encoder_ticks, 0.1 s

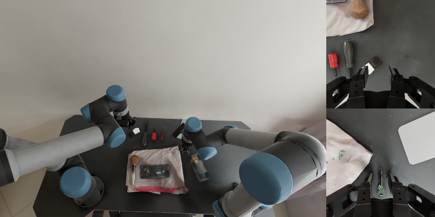R joints -214 -84 138 -145 -90 -23, 264 -103 24, 0 0 -100, 79 -62 0, 26. L joints -182 -108 133 -114 -90 131, 312 245 161, -1 0 -100, 0 100 0, 36. Camera -177 32 1065, 57 1 -82, 5 -100 2
-384,1097,3623,396,1022,1785,26,-20,816,3558,751,1022,3539,36

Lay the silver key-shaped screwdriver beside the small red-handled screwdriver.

-383,1099,3625,395,1020,1785,26,-20,816,3558,751,1022,3539,36
